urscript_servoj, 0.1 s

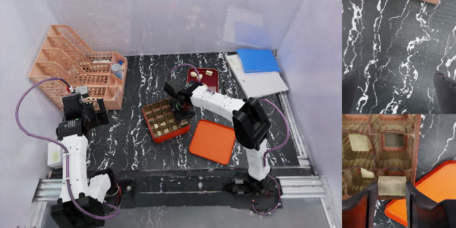R joints 46 115 94 -54 6 24, 290 -8 77, 26 11 -96, 36 -93 0, 34. L joints 14 51 51 -45 -1 0, 241 365 177, 68 17 -71, 24 -97 0, 92. Camera -195 21 954, 51 2 -86, -1 -100 -3
servoj([0.8057, 1.9991, 1.6354, -0.9427, 0.1042, 0.4247]) # right
rq_move(162) # right
servoj([0.2368, 0.8980, 0.8865, -0.7798, -0.0108, -0.0038]) # left
rq_move(0) # left

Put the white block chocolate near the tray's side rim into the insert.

servoj([0.8044, 1.9999, 1.6369, -0.9468, 0.1030, 0.4177]) # right
rq_move(175) # right
